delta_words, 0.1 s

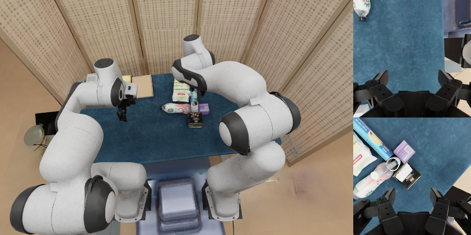R 112 838 668, 16 98 -10, 72 -18 -67, 60. L -254 817 519, 3 100 -1, 1 -1 -100, 85. Camera 1126, 0 86 51, 100 0 0

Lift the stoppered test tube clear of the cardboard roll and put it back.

R left 20 down 12 away 32 tipnear 3 ccw 9 tipright 2 open 1
